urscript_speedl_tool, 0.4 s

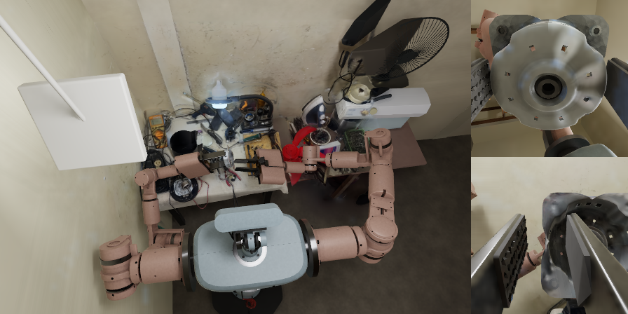R -14 1008 487, -94 -33 -10, -11 -1 99, 26. L -66 1020 522, 96 -25 10, -25 -97 -2, 75. Camera 1344, -2 89 46, 100 2 0

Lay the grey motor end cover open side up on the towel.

speedl(in_tool([-0.008, -0.003, 0.017, 0.01, 0.00, 0.00]), a=5) # right
rq_move(179) # right
speedl(in_tool([0.000, 0.000, 0.000, 0.00, 0.00, 0.00]), a=5) # left
rq_move(148) # left
